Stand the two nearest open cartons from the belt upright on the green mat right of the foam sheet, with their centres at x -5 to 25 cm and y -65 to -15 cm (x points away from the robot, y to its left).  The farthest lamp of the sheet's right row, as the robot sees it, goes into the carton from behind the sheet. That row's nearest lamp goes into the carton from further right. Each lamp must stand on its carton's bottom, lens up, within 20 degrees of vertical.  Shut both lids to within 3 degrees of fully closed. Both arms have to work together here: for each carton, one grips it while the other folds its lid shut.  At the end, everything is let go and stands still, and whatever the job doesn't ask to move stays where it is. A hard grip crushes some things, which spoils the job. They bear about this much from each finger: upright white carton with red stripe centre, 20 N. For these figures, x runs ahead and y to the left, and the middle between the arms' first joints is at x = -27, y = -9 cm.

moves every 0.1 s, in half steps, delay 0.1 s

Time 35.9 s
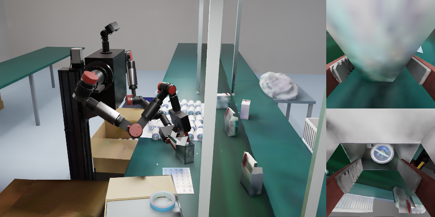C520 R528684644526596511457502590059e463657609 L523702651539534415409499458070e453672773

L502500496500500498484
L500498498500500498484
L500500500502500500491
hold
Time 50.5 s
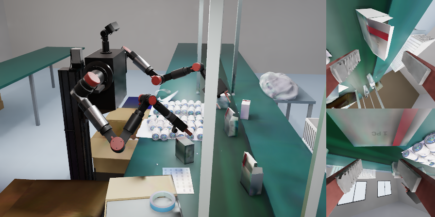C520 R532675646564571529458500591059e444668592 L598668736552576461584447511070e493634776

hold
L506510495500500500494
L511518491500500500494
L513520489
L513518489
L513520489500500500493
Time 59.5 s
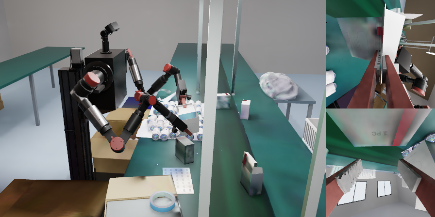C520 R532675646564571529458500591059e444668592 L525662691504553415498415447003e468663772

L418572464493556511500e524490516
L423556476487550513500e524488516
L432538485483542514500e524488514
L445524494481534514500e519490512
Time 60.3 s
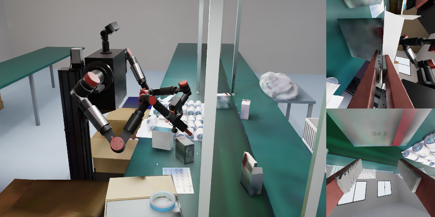C520 R532675646564571529458500591059e444668592 L502677684454533418487406469003e474660777

hold
hold
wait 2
L500512500
L500524500
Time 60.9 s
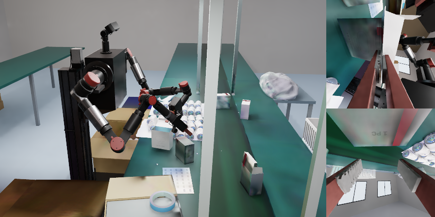C520 R532675646564571529458500591059e444668592 L502677684454533418487406470003e474660777

L500516500
L500516500
L500524500
L500518500
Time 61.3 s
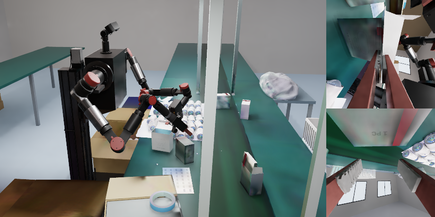C520 R532675646564571529458500591059e444668592 L502682684454533418487406470003e474660778

L500506500500500500512
L500500500500500500512
L500500500500500500506
hold
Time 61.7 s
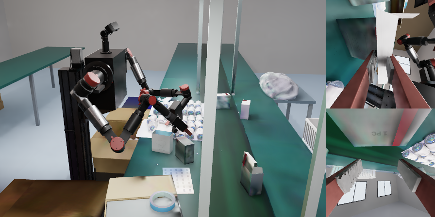C520 R532675646564571529458500591059e444668592 L502683684454533418487406470015e474660778

hold
hold
L500500498500488496500
L502500498497474492500
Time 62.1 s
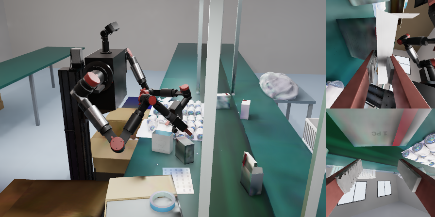C520 R532675646564571529458500591059e444668592 L502682684457533416487406470015e470663778

L498506498495470490500
L498506498495470490500
L498504498497468492500
L500504498497468492500
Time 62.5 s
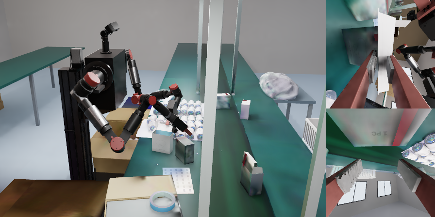C520 R532675646564571529458500591059e444668592 L503683684481533408487406469015e455672780

L500504500495470490500
L500504500495470490500
L498504498495470490500
L498504498497470490500
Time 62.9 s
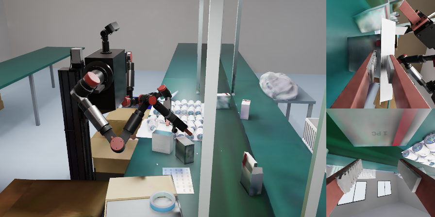C520 R532675646564571529458500591059e444668592 L504683684504530405487406470015e436678778

L498504498497468492500
L500502498495468492500
L498502500497482494491
L498502500500496498491
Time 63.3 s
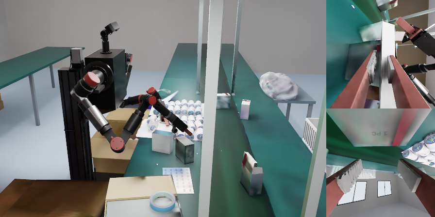C520 R532675646564571529458500591059e444668592 L503684683524527407488406469009e421678775

hold
hold
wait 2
L504498496510510495500
L507494491521520492500
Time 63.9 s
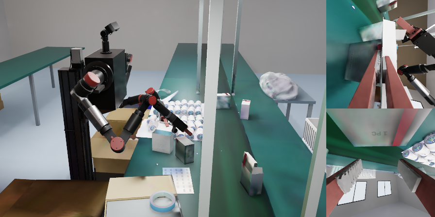C520 R532675646564571529458500591059e444668592 L504684683522529407486407467002e423678774

L511488491525524487500
L513488489523524486500
L511490489522524484500
L511488487522524484500
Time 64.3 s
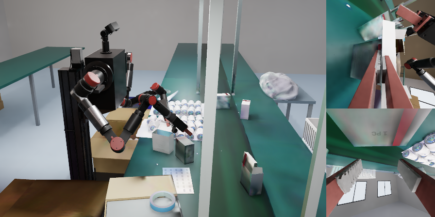C520 R532675646564571529458500591059e444668592 L505681681509543410470415456002e439676774

L509490487520524482500
L509490487520524482500
L507490487520524482500
L505490485518524480500
